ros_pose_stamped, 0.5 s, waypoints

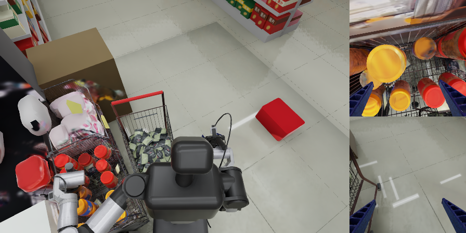R 434 -231 211, 79 10 -60, 13 -99 1, 103. L 6 599 329, -12 34 -93, 94 34 1, 103. Camera -167 39 1485, 51 -1 -86, -1 -100 0
right_pose: {position: {x: 0.4337, y: -0.2315, z: 0.2114}, orientation: {x: -0.893, y: -0.060, z: -0.445, w: 0.024}}
right_gripper: {position: 0.1034}
left_pose: {position: {x: 0.0055, y: 0.5986, z: 0.3291}, orientation: {x: -0.564, y: -0.805, z: -0.110, w: 0.149}}
left_gripper: {position: 0.1034}

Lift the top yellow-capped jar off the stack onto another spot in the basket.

left_pose: {position: {x: -0.0442, y: 0.6082, z: 0.3052}, orientation: {x: -0.556, y: -0.789, z: -0.152, w: 0.212}}
